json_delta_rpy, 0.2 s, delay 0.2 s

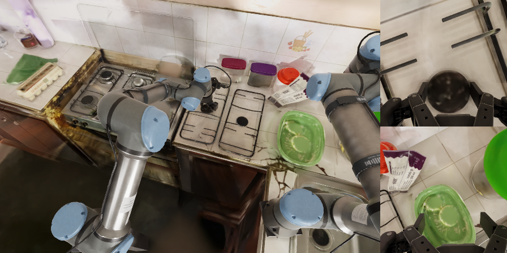R 379 -622 316, 23 -27 -94, -76 -65 0, 87. L 612 -140 9, 16 -14 -98, -64 -76 0, 70. Camera -139 -22 956, 55 -1 -83, -5 -100 -2

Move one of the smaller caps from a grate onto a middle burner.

{"right": {"grip": 1.00}, "left": {"position": {"x": 0.5, "y": 0.7, "z": 21.0}, "grip": 0.66}}
